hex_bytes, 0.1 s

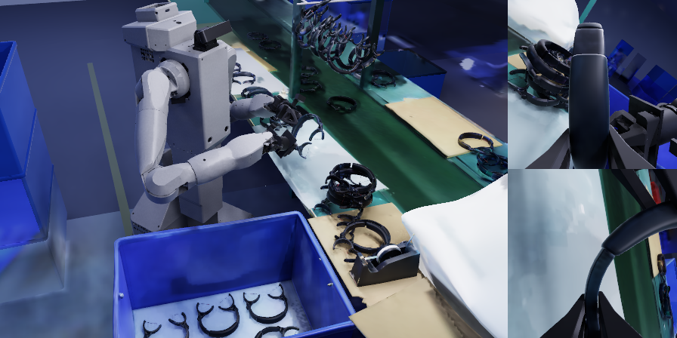R 171 976 1603, 57 48 67, 60 -80 6, 10. L 189 916 1679, 39 0 -92, -75 -57 -32, 29. Camera 1128, 0 56 83, 100 0 0

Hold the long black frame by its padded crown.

80380180780680881579A8138098107FF808809FFF
